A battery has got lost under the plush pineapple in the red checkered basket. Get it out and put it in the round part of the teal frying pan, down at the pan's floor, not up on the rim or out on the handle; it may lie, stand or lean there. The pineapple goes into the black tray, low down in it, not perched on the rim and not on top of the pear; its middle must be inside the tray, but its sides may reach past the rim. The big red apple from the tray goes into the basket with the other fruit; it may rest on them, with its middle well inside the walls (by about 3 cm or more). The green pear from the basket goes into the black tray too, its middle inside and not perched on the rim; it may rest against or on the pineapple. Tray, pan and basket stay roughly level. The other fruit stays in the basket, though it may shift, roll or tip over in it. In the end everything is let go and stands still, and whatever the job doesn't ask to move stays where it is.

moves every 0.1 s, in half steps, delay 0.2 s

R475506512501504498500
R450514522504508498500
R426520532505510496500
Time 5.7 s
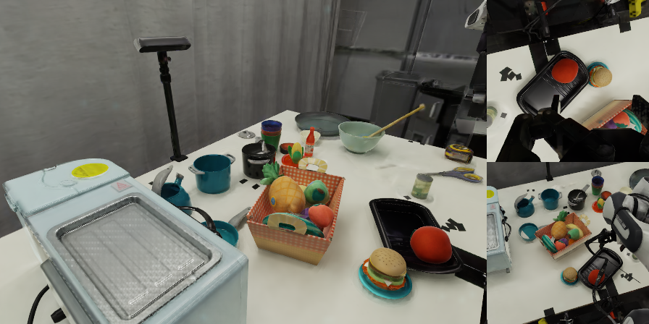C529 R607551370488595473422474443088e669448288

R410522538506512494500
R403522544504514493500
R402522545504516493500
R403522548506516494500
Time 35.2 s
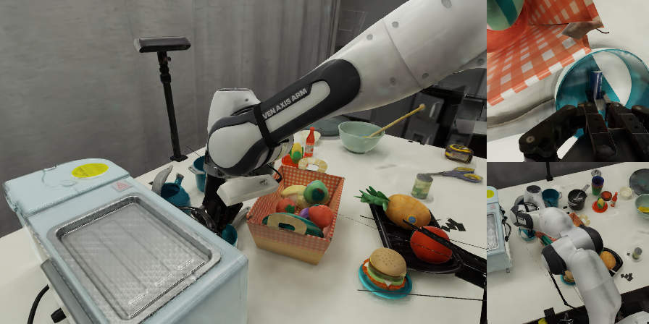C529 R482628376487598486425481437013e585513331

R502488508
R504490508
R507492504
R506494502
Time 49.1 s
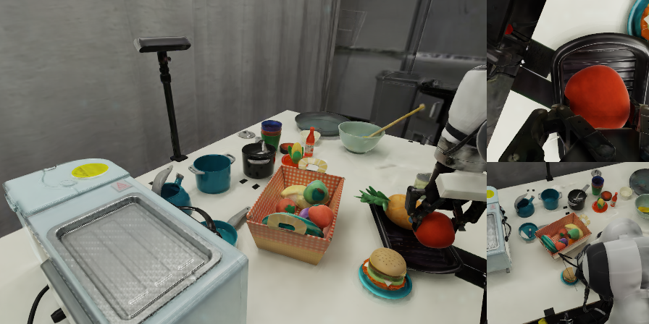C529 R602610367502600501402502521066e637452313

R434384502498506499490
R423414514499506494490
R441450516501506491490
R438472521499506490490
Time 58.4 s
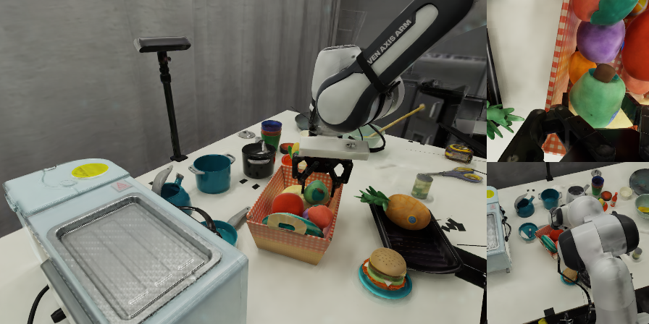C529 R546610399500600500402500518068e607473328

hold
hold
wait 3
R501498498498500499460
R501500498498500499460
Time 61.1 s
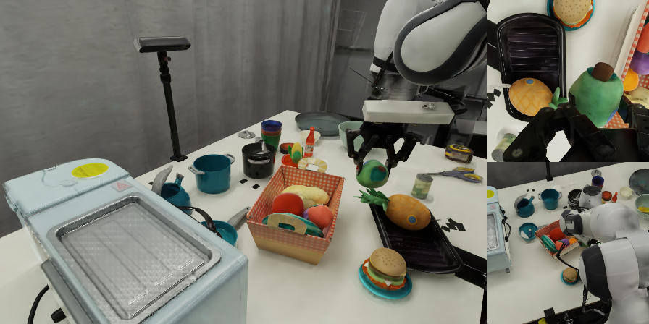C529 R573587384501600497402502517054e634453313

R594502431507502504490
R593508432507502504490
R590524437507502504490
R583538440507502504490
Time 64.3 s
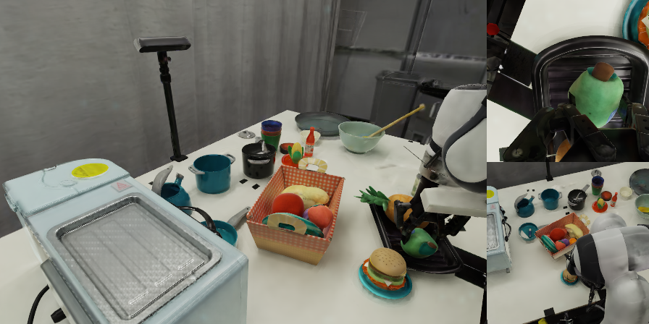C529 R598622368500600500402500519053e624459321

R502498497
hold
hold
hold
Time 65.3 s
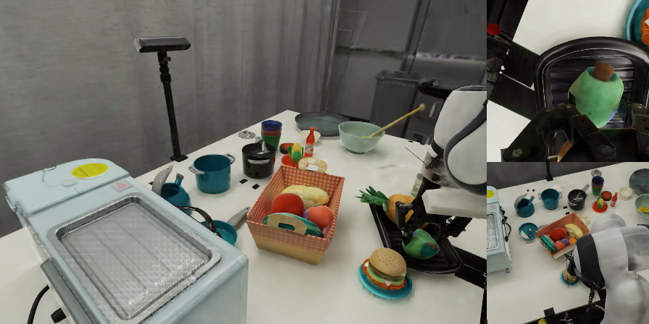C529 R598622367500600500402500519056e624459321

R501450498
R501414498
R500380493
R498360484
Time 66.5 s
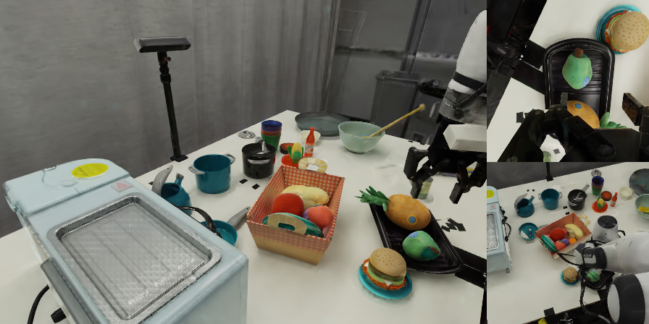C529 R596591367498600500401498517071e655448302

R514500504
R508498503
hold
R497496501
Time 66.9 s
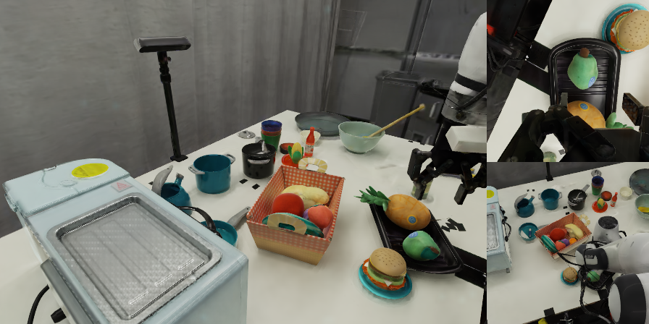C529 R598592367500600499402500518071e656448302

R494496501
R494496501
R494498501
R494498501
R496500502
R497500501
hold
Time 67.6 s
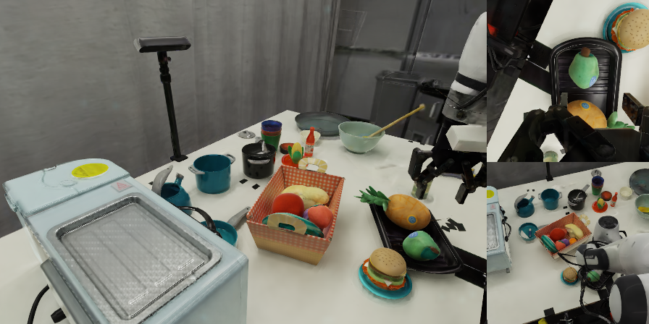C529 R599591367500600499402500519071e656448302

hold
hold
hold
hold
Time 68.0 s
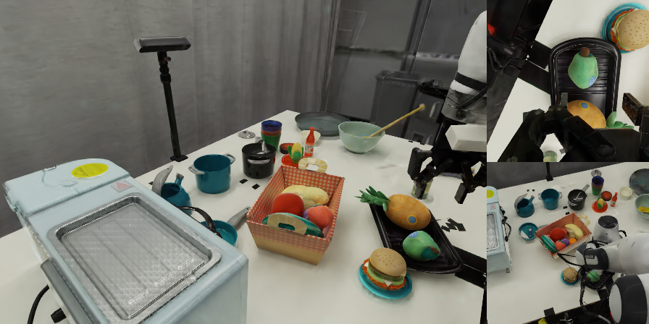C529 R598591367500600499402500518071e656448302

hold
hold
hold
hold
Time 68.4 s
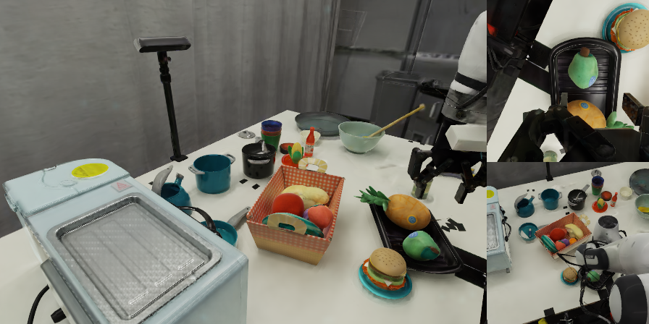C529 R598591367500600499402500518071e656448302

hold
hold
hold
hold
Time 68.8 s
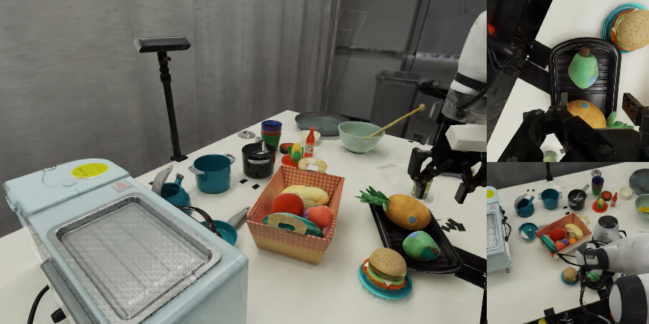C529 R598591367500600499402500518071e656448302

done
